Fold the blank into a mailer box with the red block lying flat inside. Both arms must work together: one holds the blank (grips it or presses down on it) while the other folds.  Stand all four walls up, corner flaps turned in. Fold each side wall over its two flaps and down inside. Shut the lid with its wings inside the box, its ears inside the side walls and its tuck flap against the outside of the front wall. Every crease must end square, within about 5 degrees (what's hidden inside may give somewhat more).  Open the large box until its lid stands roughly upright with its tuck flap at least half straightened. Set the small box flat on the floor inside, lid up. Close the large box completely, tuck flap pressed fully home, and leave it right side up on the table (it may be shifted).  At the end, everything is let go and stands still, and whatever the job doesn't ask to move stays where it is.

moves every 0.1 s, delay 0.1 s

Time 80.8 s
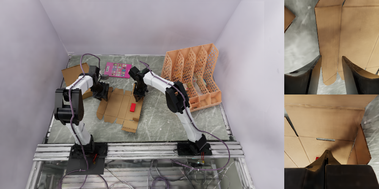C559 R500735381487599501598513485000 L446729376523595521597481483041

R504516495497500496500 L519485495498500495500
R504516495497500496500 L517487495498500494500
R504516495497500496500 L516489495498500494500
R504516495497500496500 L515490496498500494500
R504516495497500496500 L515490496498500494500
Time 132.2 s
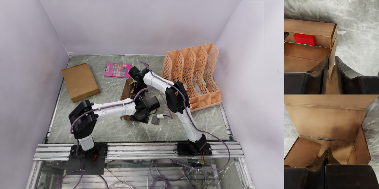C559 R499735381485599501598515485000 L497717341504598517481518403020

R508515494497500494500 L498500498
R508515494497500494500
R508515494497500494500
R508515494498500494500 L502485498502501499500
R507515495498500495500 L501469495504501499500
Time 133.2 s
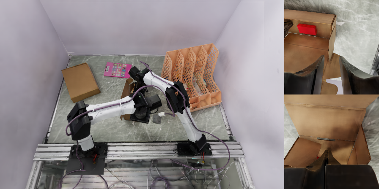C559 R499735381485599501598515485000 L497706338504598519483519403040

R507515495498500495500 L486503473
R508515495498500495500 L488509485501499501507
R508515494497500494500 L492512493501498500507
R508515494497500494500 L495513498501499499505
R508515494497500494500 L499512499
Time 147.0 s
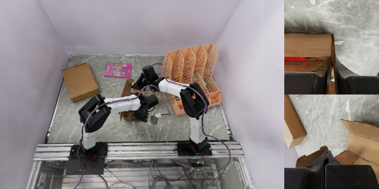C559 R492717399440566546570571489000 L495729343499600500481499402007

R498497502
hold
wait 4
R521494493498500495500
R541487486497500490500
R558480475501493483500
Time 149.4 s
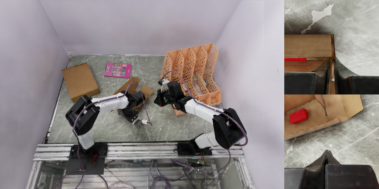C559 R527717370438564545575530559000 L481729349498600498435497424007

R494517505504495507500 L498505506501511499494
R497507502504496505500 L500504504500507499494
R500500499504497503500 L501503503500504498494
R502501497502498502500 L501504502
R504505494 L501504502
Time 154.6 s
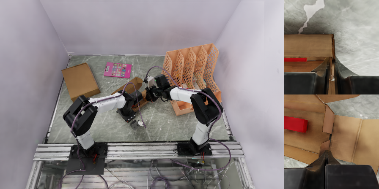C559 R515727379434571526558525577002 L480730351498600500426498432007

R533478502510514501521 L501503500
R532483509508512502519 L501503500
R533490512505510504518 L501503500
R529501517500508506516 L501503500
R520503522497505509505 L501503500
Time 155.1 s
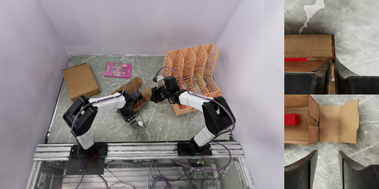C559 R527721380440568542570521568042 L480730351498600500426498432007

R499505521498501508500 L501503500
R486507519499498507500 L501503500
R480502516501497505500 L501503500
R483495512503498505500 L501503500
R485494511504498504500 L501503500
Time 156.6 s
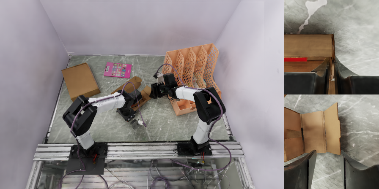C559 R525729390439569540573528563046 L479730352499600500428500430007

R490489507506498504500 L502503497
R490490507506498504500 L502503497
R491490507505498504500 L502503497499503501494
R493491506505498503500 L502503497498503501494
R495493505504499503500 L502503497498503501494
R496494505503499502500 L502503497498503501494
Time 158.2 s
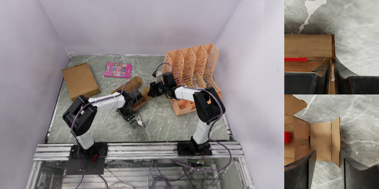C559 R522726392435564541570528566046 L479730352499600501426500432007

L501503496
L501503496
R501501501500500500485 L501503496
R501501501500500500485 L501503496
R501501500500500500473 L501503496
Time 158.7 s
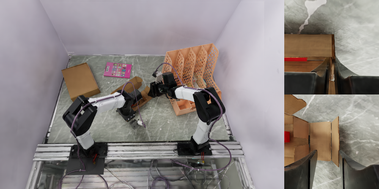C559 R522726392435564541570528566037 L479730352499600501426500432007

R500501500500500500483 L501503496
R499501500500499500474 L501503496
R499501500500499500484 L501503496
R499501500500499500492 L501503496
R496500498 L502503497
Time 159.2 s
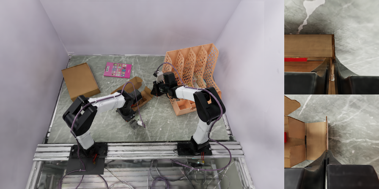C559 R523726393436564542571527565001 L479730352499600500426499433007

R492488494503499496500 L502503497
R488477490507499492500 L502503497
R481468485510499488499 L502503497
R476458480512499488499 L502503497
R474462478510499490499 L502503497
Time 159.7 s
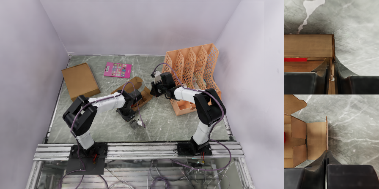C559 R521723391443567547573516567001 L479730352498600500426499433007

R477471480508499492499 L502503497
R479481483506499494499 L502503497
R483487487504499496500 L502503497
R486491488503500497499 L502503497
R488492489503500497499 L502503497
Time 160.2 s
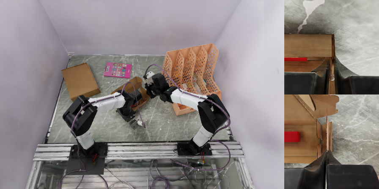C559 R515715385449568553573501568001 L479730352498600500426499433007

R488493490503500497500 L502503497
R489494490503500497500 L502503497
R490494491503500497500 L502503497
R491495492503500498500 L502503497
R494495494 L502503497
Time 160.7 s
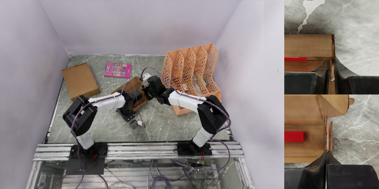C559 R511714382452567556572495569001 L479730352498600500426499432007

R497496497 L502503497
R499496499 L502503497
R500496500 L502503497
R500496500 L502503497
R500496499 L502503497
R500496499 L502503497
R500496500 L502503497
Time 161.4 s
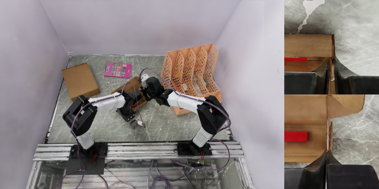C559 R509714380452567556572494569001 L479730352498600500426499432007

R501496500 L502503497
R501496501 L502503497
R501496501 L502503497
R501497501 L502503497
R501497501 L502503497
R501497501 L502503497
R501497501 L502503497
R500498501 L502503497
R500498501 L502503497
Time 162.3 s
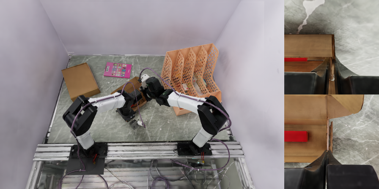C559 R510714380452567557572493569001 L479730352498600500426499433007

L502503497
L502503497
L502503497
L502503497
L502503497
L502503497
L502503497
L502503497
R499499500500500500514 L502503497
R499499500500500500511 L502503497
R499499500500500500510 L502503497
L502503497
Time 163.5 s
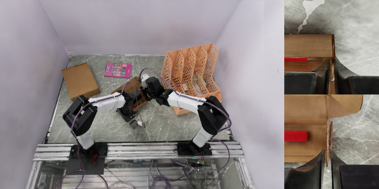C559 R510713380453568556572493569012 L479730352498600500426499433007

L502503497
L502503497
R499499501500500500512 L502503497
R499499501500500500512 L502503497
R499500500500500500508 L502503497
L502503497
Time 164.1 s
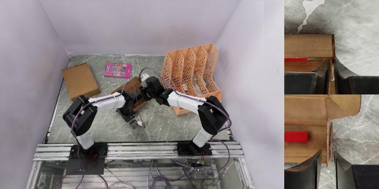C559 R509713381452567557572493569024 L479730352498600500426499433007

R501503499 L502503497
R501503499 L502503497
R504487493504500504500 L502503497
R507472488507499509500 L502503497
R507465487507499509500 L502503497
R503464491505499507500 L502503497
R505482506502499503515 L502503497
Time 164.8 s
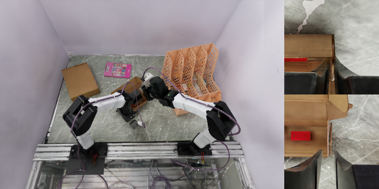C559 R512703378448560561573494568024 L479730352498600500426499433007

R511500516499499500515 L502503497
R517507525498499499522 L502503497
R519508529498499498512 L502503497
R512509522498498497508 L502503497
R503515513499496497507 L502503497
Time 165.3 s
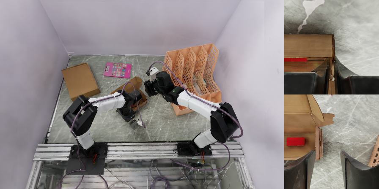C559 R517699385448557563575495566049 L479730352498600500426499433007

R498520506499495498506 L502503497
R497523505499496498505 L502503497
R498523506499497499500 L502503497
R499524505500497498500 L502503497
R500524504 L502503497
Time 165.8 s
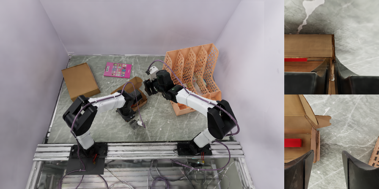C559 R516701387447558562574495567055 L479730352498600500426499433007

R501526503 L502503497
R502527503 L502503497
R502525502 L502503497
R503522502 L502503497
R503519501 L502503497
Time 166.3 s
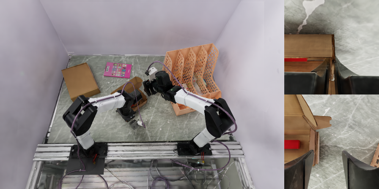C559 R515704388447558562573495568055 L479730352498600500426499433007

R503518501 L502503497
R503519500498499498500 L502503497
R504520500498499498500 L502503497
R504518499498499498500 L502503497
R502510499 L502503497
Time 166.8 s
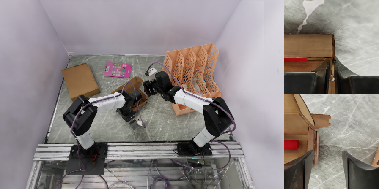C559 R516707389447559561573495568055 L479730352498600500426499433007

L502503497
R498497501 L502503497
R499498501 L502503497
L502503497
L502503497
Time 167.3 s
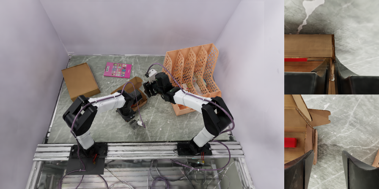C559 R516709389447559561572494569055 L479730352498600500426499433007

L502503497
R493507495499500500500 L502503497
R486515491497500500500 L502503497
R481520486496501500500 L502503497
R477523481494501500500 L502503497
R482523483495502500500 L502503497
R488521490497504501500 L502503497
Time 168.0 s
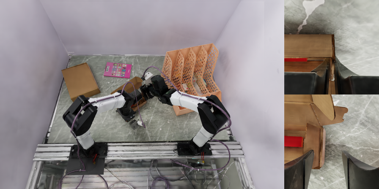C559 R510714384445561557570496571055 L479730352498600500426499433007

R494520495498504501500 L502503497
R497515497499504501500 L502503497
R498511499500504501500 L502503497
R498509500501503501500 L502503497
R498510500500503501500 L502503497
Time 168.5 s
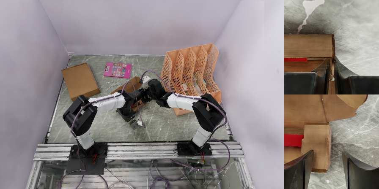C559 R508720383445562556571498571055 L479730352498600500426499433007

R498512499 L502503497
R499512499 L502503497
R499512499 L502503497
R499510498 L502503497
R499508498 L502503497
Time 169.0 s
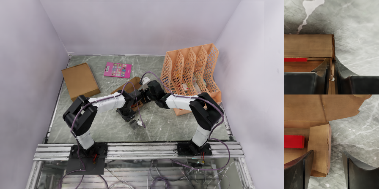C559 R508723383445562556571498571055 L479730352498600500426499433007

R499504498 L502503497
R499503498 L502503497
R499503498 L502503497
R500503498 L502503497
R500503498 L502503497
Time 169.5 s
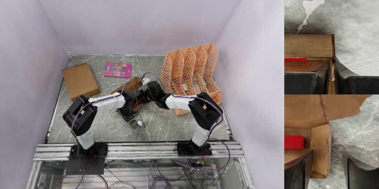C559 R508724383445561557571498570055 L479730352498600500426499433007

R501503499 L502503497
R501502499 L502503497
L502503497
L502503497
L502503497
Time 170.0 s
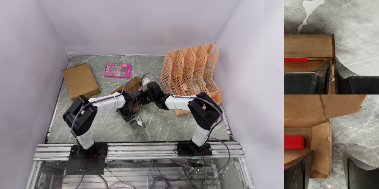C559 R508725382447562557573499569055 L479730352498600500426499433007

L502503497
R500499501500500500482 L502503497
R500499501500500500482 L502503497
R500499501500500500468 L502503497
R500499501500500500480 L502503497
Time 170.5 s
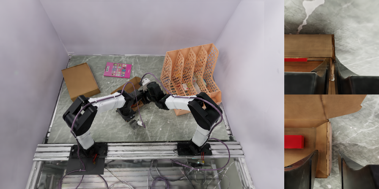C559 R508725382447562557573499569039 L479730352498600500426499433007

R500499501500500500468 L502503497
R500499502500500500480 L502503497
R500499502500500500490 L502503497
R499499501500499500493 L502503497
R499499501500499500493 L502503497
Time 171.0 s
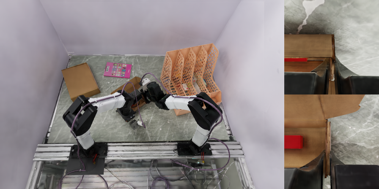C559 R508725383447562558573498568008 L479730352498600500426499433007

R499499501500499500493 L502503497
L502503497
L502502497
L502503497
L502503497
L502503497
L502503497
L502503497
L502502497
L502502497
L502503497
L502503497
L502502497499498499514
L502503496498498499507
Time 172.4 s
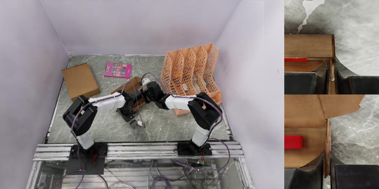C559 R508725383447563558573498569008 L479730352498600501426499433008

L502502497498498499505
L500499497
L499497498
L499496499
L499496499
L499496499501498501512
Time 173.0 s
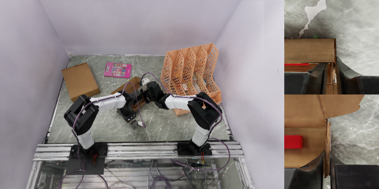C559 R508725383447562557572498569008 L480731352500600499426499433014

L498496499501499501512
L498497500501499501509
L498497501
L498497502
L499497503
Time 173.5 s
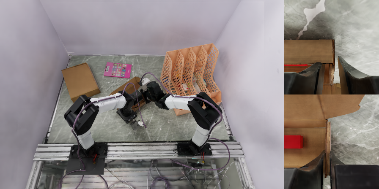C559 R508725383447562557572498569008 L480731351499600498427498432025

L500497503
L500473503
L499450503
L500428503505492493500
L498420499507485488500
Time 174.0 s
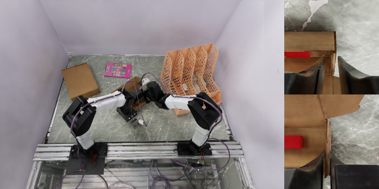C559 R508725383447562557572498569008 L480726352499600499427499432025

L494422493508476483500
L494425492508470480500
L495432495508465477500
L496438500507463475500
L492458509500458474493
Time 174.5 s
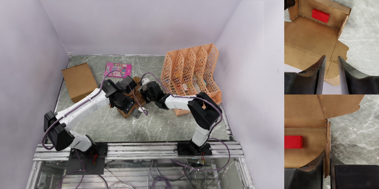C559 R508725383447562557572498569008 L480690351521595521452529417025

L488475517494455474493
L485489524489453473489
L488494526488453472493
R503500496500494500493 L492492529489454469491
R506500493500489500493 L495489532492455468495
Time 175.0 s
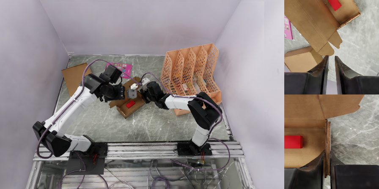C559 R508725383447562557572498569008 L469682356530590531514529405013

R508499489500483500493 L501490536492455467489
R509497487500479500493 L507493539492456468493
R507496484501476500493 L522504544482463469500
R506497481500475500493 L534516550473470469500
R505500477499474499493 L545528555465476469500
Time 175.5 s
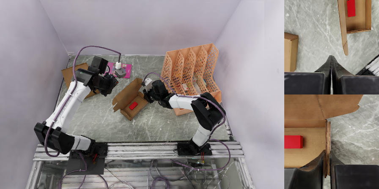C559 R512724382438561549561498579008 L466682364538585537568501426000

R505501476499474499493 L551536552462479468500
R505502475498474499493 L553535547461480468500
R506504474498474498493 L553532543461480467500
R504504477497480498493 L547530535467486472500
R502503480497485499493 L542530526472491477500
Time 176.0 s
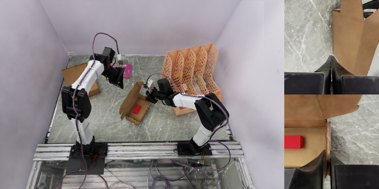C559 R514724378428561534541497591008 L481698382557581508577450461000

R500503483498490499493 L537530518478497481500
R500504487498493500493 L534531513481500483500
R500505488498494500493 L532533510482502484500
R500507489498495500493 L532536507482503485500
R499506490498495500493 L525525503487503488500
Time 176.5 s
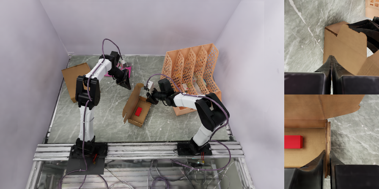C559 R515725376427561529535498594008 L491712388570571490569429483000

R499504491498496500493 L518512500492503490500
R499504492498496500493 L511500499497502492500
R499504492498496500493 L509494502500501493500
R500504492498496500493 L507498502500501494500
R500504492498496500493 L507499501499501494500
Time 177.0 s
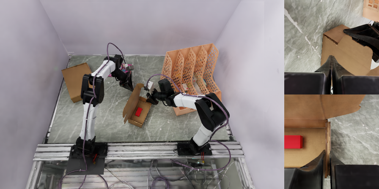C559 R515725376426561529535498594008 L495717388573566484565425488000

R500504492498496500493 L506500501500501495500
R500504493498497500493 L504502501500501497500
R500503495 L502504501
R501503497 L501505501
R501502498 L501503501
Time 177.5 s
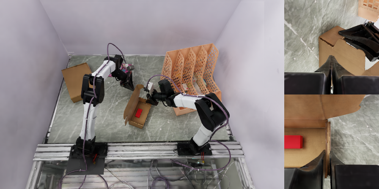C559 R514725374425561526531498595008 L496717388576562482562422490000

R502503499
R501502499
R501502499
R501502499
R501502499
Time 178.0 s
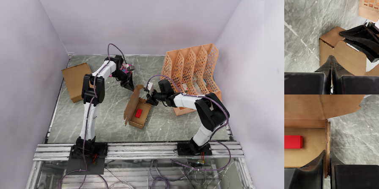C559 R514725374425561525531499595008 L497717388576562482562422489000

R501502499
R501502499
R501502499
R501502499
R501502499
R501502499
R501502500
R501502500
R501502499
R501502499 L511500496499503497500
L522501492498507494500
R501502500 L530501489498509493500
L533504485495510494500
L528506482493509496500
L522503484494508497500
L513502487494505498500
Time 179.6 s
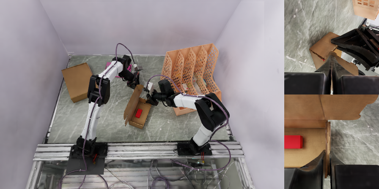C559 R514725374425561525531499595008 L508717387577559476556420479000

L508501486494505499500
L506502484494506499500
L506503483494507499500
L506504482493507500500
L503504482493506500500
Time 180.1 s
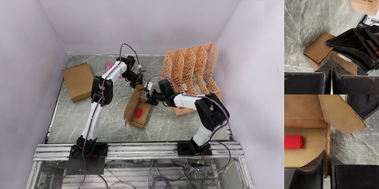C559 R514725374425561525531499595008 L512717384575559471553419474000

L500503483493505500500
L498503484493505500500
L498503484494505500500
L499503487494504500500
L499503488494503500500
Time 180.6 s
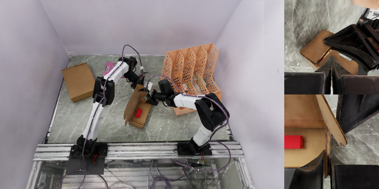C559 R514725374425561525531499595008 L512717381573559465552419472000

L499503490494502500500
L499504492494501500500
L499504493494500500500
L499504493494500500500
L499503494494500500500
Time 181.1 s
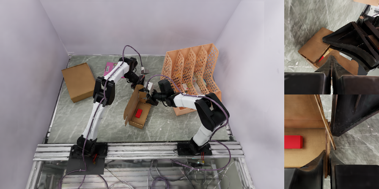C559 R514725374425561525531499595008 L512717380572559463551419471000

L500503495495500500500
L500501497497500500500
L500499499
L500497500
L500497501
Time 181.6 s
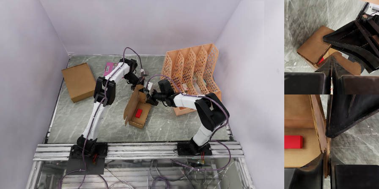C559 R514725374425561525531499595008 L512718378572557460551418476000

L500498501
L500498501
L500498501
L500498501
L500498501
L500498501
L500498501
L500498501
L500498501
L500498501
hold
L500498500
hold
L499498499
L499498497
L499498497
L499498497
L499498499
L499499498
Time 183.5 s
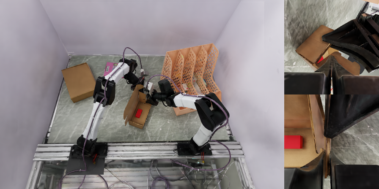C559 R514725374425561525531499595008 L512718378572557461551418475000

hold
hold
hold
hold
hold
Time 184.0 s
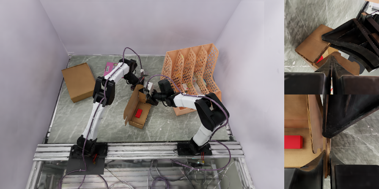C559 R514725374425561525531499595008 L512718377572557461551418475000

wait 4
L500501499
hold
hold
L491500512500494500500
L482499524500487500500
